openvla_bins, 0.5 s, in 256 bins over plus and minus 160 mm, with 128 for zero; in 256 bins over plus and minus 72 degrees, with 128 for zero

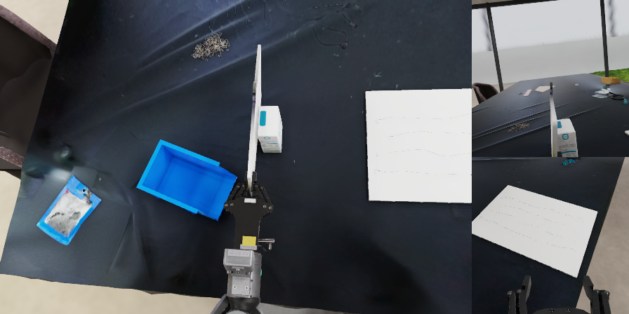R 559 111 604, -16 -52 84, 93 -36 -5, 70. L 28 37 774, 7 -96 25, 99 4 -11, 6. Camera 858, -18 -29 -94

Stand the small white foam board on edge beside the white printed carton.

128 128 128 128 128 128 255 129 128 130 129 127 128 110
